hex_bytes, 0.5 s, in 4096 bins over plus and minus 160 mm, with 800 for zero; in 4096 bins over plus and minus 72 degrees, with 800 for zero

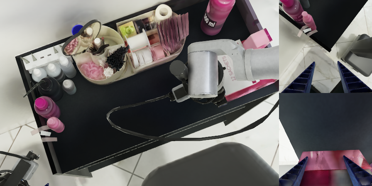R 218 1109 284, 21 97 8, -36 0 93, 84. L -258 995 8, 23 88 41, 87 0 -50, 55. Camera 1140, 0 97 23, 100 0 0

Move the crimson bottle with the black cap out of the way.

98D8C65F1710920A0F23880080080080080080075E
